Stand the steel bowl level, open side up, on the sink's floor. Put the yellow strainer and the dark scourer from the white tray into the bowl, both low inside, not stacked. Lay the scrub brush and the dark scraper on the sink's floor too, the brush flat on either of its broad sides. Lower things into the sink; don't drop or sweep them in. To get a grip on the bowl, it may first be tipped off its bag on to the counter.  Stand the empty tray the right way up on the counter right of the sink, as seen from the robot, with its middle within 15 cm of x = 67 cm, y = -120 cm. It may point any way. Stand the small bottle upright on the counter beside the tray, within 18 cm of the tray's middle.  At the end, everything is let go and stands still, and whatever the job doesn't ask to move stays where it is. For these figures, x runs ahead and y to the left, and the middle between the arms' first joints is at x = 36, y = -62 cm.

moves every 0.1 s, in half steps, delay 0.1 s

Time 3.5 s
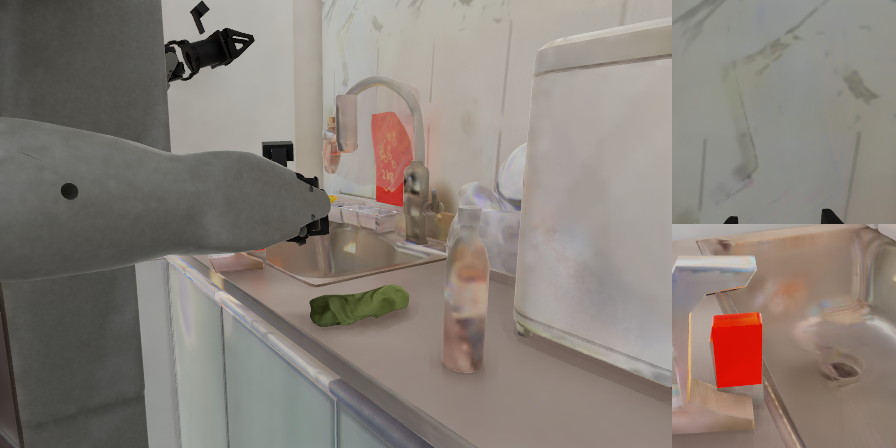C511 R477534434478521595597497523089e424509296 L447443549574466558558490419030e352540465

R483502501502488504500 L499492504
R484504502502490504500
R489504502501492503500
R490502501501492503500 L498502503
R488502500501492503500 L498502503
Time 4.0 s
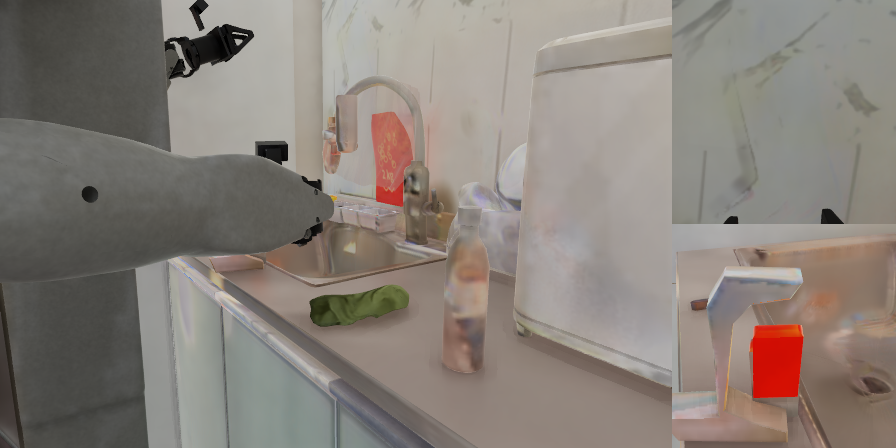C511 R472533435469519593595498532089e427509296 L447441549574465557558490419030e353540467

R490504501502492501500
R493506503
R501506503
R504504501
R504504501
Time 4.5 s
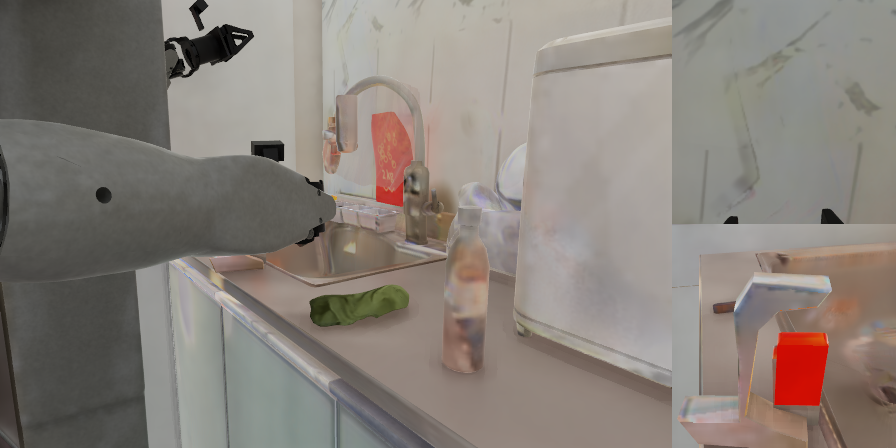C511 R470533435464518592593499537089e429510297 L447441549574465558558490419030e353540467

R503504499
R503504499
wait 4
R491514525
R480528549
R483524544
R489518546502504501500
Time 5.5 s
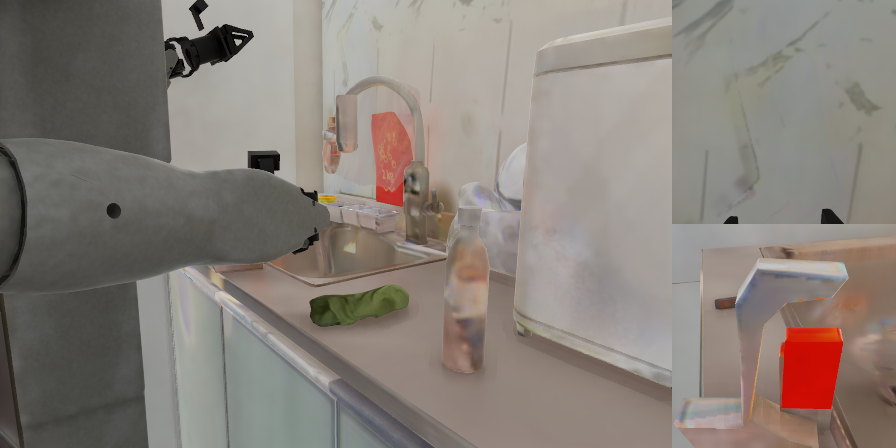C511 R467537440463518591592499538089e429512299 L447441549574465558558490419030e353540467

R490524553
R491520539
R489512543
R488516547
R486518555
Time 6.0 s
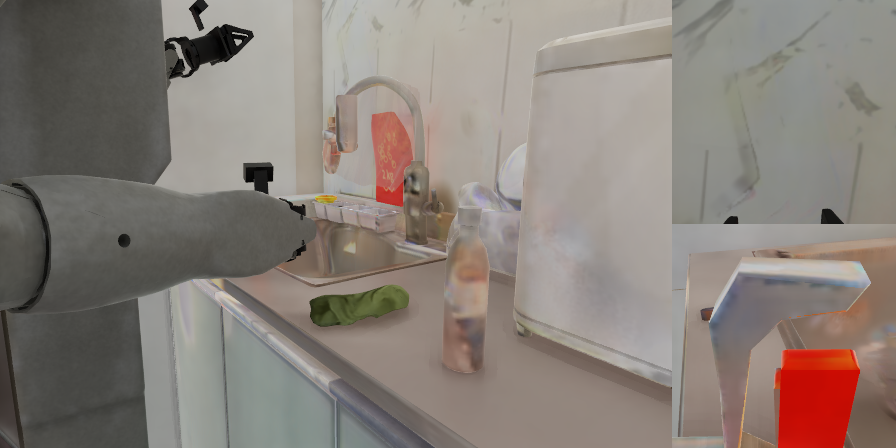C511 R464542449464517592593500536089e427519307 L447441549574465558558490419030e353540467

R485512557
R493504533501502498460
R503500514501502498460
R503498502500502500464
R503500499500502500484
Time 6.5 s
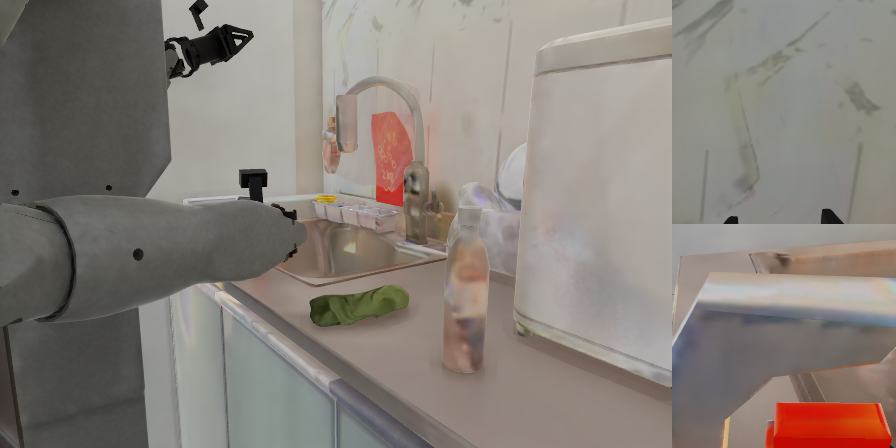C511 R460544458464516592593500536052e426524314 L447441549574465558558490419030e353540467

R502500501500500500488
R500500500500500500488
R500500500500500500488
R503480507
R507458514498498499490
R512452529495492497490
R518454542494486494490
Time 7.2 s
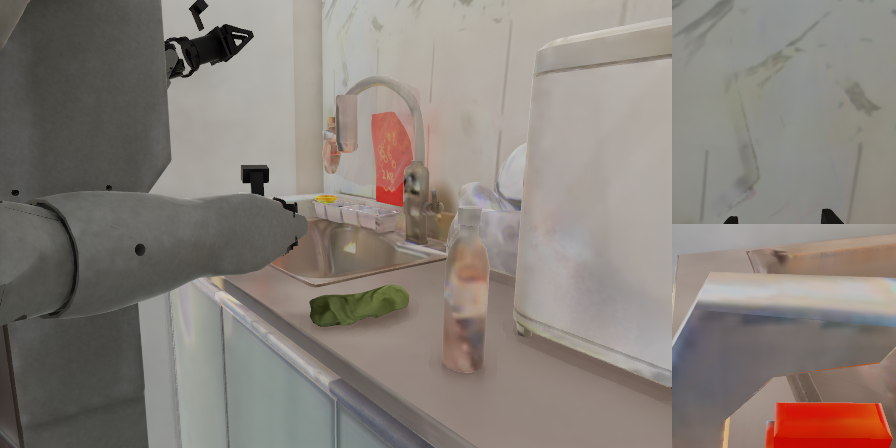C511 R461542460464519591593501536052e428525315 L447441549574465558558490419030e353540467

R519472534497490493490
R516478530497490493490
R509486527493488496490
R506484530492488497490
R516484523498494496490
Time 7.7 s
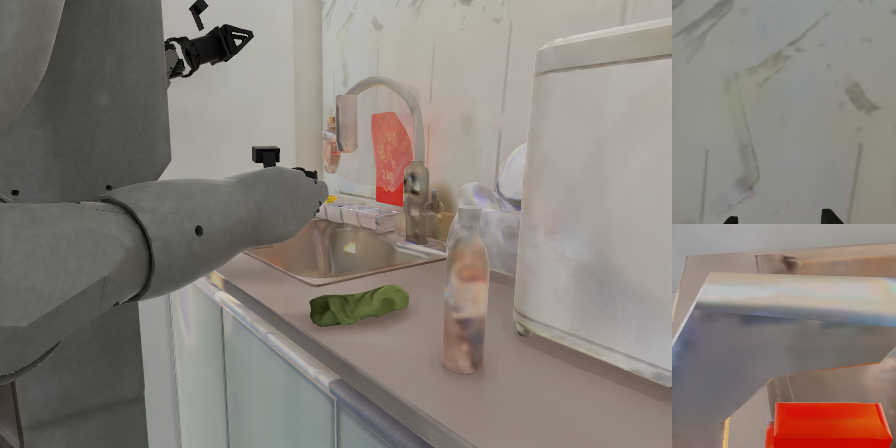C511 R463537467456526586589500545052e439529323 L447441549574465558558490419030e353540467

R512488518499496497490
R505492515497494498490
R506494516497494498490
R506490516497494498490
R507490514497494498490
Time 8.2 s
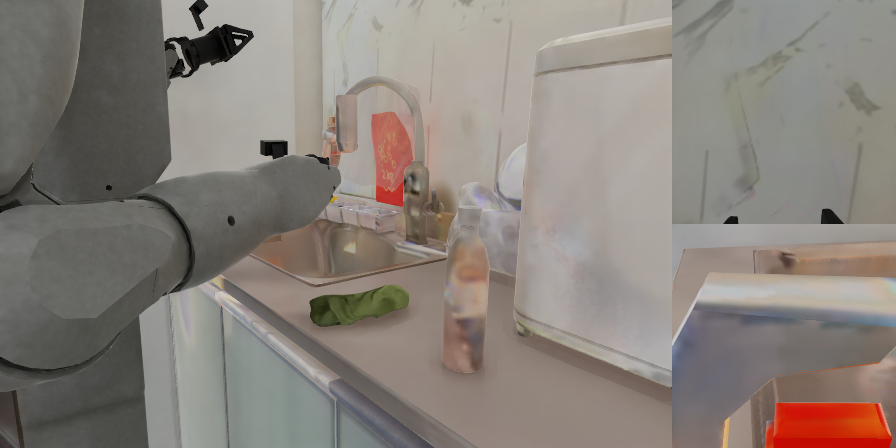C511 R466535471453530583587499549052e446530327 L447441549574465558558490419030e353540467

R507490514498494499490
R506494513
R503496509
R499496504
R496498502
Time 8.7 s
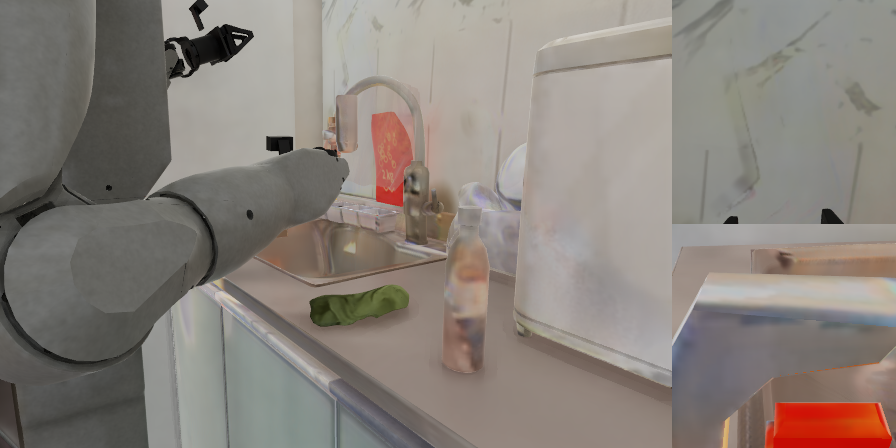C511 R468534473452531582586499551052e450531331 L447441549574465558558490419030e353540467

hold
R497498501
R497498501
R497498501
R499498502
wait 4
R511504517494494494490
R523508534489490491490
R539506554487488487490
R542504556489488488490
R533502541494492491490
